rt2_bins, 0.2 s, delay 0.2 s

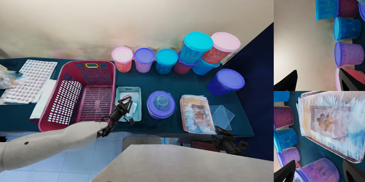R 199 -431 234, 75 -7 -66, -65 7 -75, 70. L 368 100 349, 76 -64 -1, -1 0 -100, 60. Base. Head 0 63. Camera 160 59 894, 44 0 -90, 0 -100 0

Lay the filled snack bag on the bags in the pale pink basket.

0 131 127 131 127 124 128 56 128 128 128 128 128 128 86 128 128 128 128 128
